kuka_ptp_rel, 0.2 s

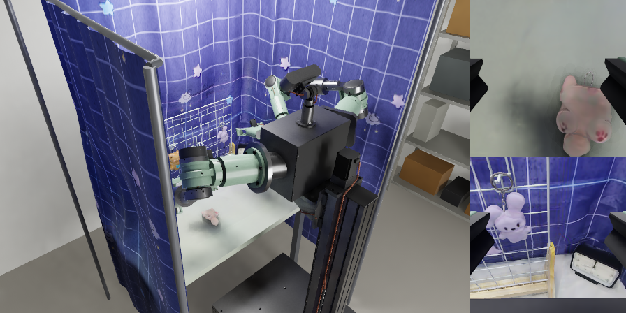R joints -13 88 139 123 23 -129 -19, 478 -194 374, 93 -17 -33, -18 -98 1, 75. L joints 36 91 -7 -98 -26 109 -100, 423 140 133, 48 19 -86, 2 -98 -20, 74. Camera -684 852 1265, 63 -53 -56, -65 -76 0

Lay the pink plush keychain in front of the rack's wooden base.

R: GRIP(75.4)
L: PTP_REL {A1 3.17, A2 -0.57, A3 -8.18, A4 1.85, A5 -6.70, A6 -5.82, A7 8.56}
L: GRIP(75.4)
